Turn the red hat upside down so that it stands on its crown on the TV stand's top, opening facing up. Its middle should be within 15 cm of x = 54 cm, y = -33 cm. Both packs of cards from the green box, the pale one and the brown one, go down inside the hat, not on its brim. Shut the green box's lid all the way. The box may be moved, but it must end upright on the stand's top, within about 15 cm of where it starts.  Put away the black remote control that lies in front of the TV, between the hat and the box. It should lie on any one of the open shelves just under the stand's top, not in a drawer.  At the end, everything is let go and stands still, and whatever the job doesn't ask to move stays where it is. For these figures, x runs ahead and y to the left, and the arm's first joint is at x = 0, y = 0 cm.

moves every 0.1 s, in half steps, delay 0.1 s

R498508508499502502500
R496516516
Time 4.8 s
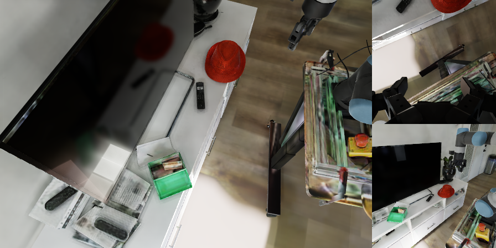C564 R583644390500600498571501571085

R494542539493506505500
R490566560489508508500
R486598591485512513500
R482624616480516517500
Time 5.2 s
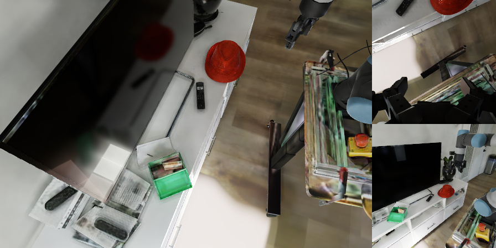C564 R582649395498600496572505569085

R481642632477518520487
R481650640475518523487
R485658647476520526460
R485662651474520530460
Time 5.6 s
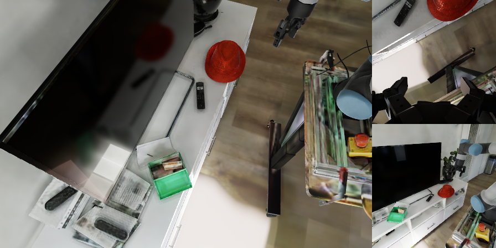C564 R579663409490599488576515563079

R488666655475520532460
R490668656474520534460
R491670657475520537465
R494670656477522538478
